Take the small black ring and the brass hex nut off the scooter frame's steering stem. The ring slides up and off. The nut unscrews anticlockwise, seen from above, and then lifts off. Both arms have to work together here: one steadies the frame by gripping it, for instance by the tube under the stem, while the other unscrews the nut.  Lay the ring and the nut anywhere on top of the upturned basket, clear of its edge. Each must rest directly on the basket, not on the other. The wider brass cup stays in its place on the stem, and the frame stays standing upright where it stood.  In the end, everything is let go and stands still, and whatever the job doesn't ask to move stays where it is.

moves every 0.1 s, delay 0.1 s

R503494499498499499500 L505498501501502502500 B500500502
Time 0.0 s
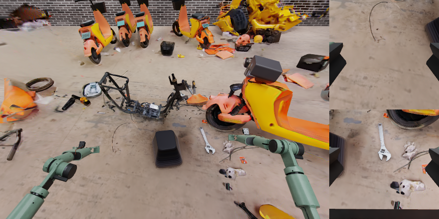C541 R611689406500569572600501499077e615643269 L388701393501568573600499500076e384645253 E500541

R505490495495497497500 L508496502502503504500
R511480493492495494494 L517493503503506508500
R515472491489493492494 L525491504504510511500e499499499
R521460489485491490489 L535488505506513514493e498499499
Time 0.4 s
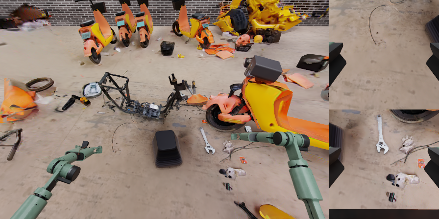C541 R615682404501577564600494505071e620639278 L397699394502565576599509490076e386645253 E500541

R525452488482489489494 L540486506508515518493
R528446488482488488491 L545484507508517519491
R529443487481488487495 L548483507508518519500e501499505
R530443487480488487490 L549483507509518520495
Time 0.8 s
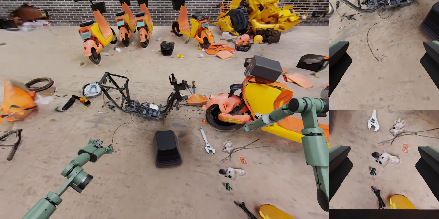C541 R626660398507591540595482526059e631626301 L417692397506556583587538468067e387645253 E500541

R531442487480488487494 L548483507509518520500
R529444487481489488491 L548483507509517520493e496498516
R528447488482490488495 L549483507509518520500e493497521
R524456489485491490493 L548482508509518520494
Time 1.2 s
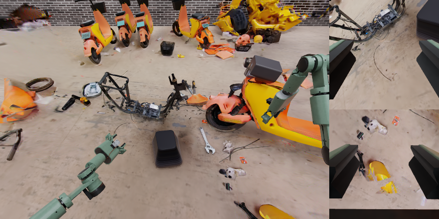C541 R638637393519597514584476549048e637605323 L439686398515547587560566454059e387644259 E500541

R520464491488493492500 L547482508509517520500
R514476493491495494500 L548482508509518520494
R509485495494497496500 L548481509509518519500e496493535
R505493496497499498500 L549481508509517519494e498491538
